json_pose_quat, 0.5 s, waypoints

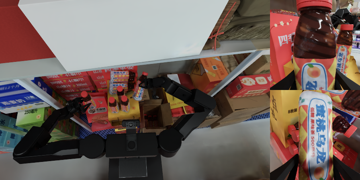R 395 -84 784, 19 77 -61, -32 63 71, 56. L 318 302 735, 47 -88 10, -88 -47 1, 54. Camera -108 -29 1699, 46 0 -89, -4 -100 -2
{"right": {"position": [0.395, -0.084, 0.784], "rotation": [0.157, -0.104, 0.890, 0.415], "gripper": 0.056}, "left": {"position": [0.318, 0.302, 0.735], "rotation": [0.385, 0.575, -0.344, 0.635], "gripper": 0.054}}

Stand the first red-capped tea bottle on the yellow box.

{"right": {"position": [0.384, -0.044, 0.754], "rotation": [0.281, -0.438, 0.762, 0.385], "gripper": 0.016}, "left": {"gripper": 0.015}}
